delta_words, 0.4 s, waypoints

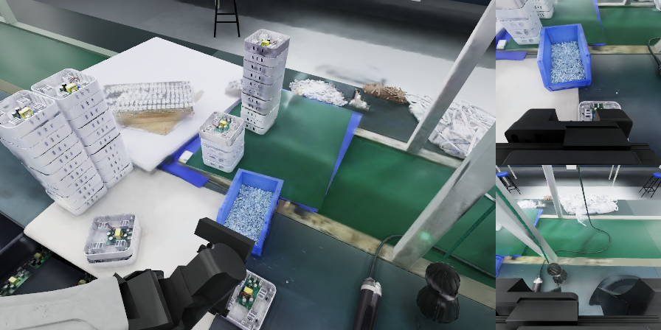R 416 356 76, 33 66 67, 89 1 -45, 74. L -39 562 198, 32 71 62, 88 1 -47, 21. Camera 585, 1 73 68, 100 -2 0

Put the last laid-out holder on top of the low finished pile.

R right 0 tipaway 0 L right 2 down 7 away 1 tipaway 0 close 21
